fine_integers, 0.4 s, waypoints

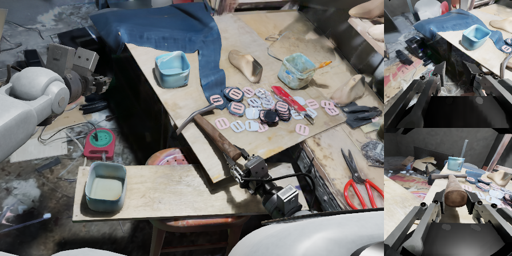R 452 -34 56, 88 43 -19, 46 -87 18, 36. L 628 314 177, 73 -29 -62, -37 -93 0, 37. Camera -10 194 838, 57 -13 -81, -10 -99 9
45223,-3436,5632,-21793,-7142,-18815,3609,62779,31413,17741,26373,-5116,12806,3654

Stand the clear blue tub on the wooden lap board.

44980,-3405,3669,-21711,-5929,-18258,0,62783,31408,17714,26385,-5104,12794,3764
